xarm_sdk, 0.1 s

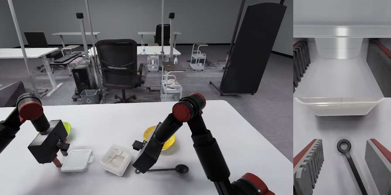R 431 30 75, 17 40 -90, 92 -40 0, 36. L 484 367 13, 0 -7 -100, -100 -4 0, 48. Base. Camera 100 2 541, 86 0 -50, 0 -100 0
right.set_servo_cartesian([431.5, 30.5, 75.1, 179.9, -25.8, 66.6])
right.set_gripper_position(437)
left.set_servo_cartesian([483.7, 367.4, 12.6, 179.9, -3.9, -87.6])
left.set_gripper_position(578)
base.move(0.0, 0.0, 0.0)

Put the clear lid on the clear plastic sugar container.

right.set_servo_cartesian([431.4, 30.6, 75.3, 179.9, -25.8, 66.6])
right.set_gripper_position(441)
left.set_servo_cartesian([484.2, 365.3, 13.1, 179.9, -3.8, -87.5])
left.set_gripper_position(588)
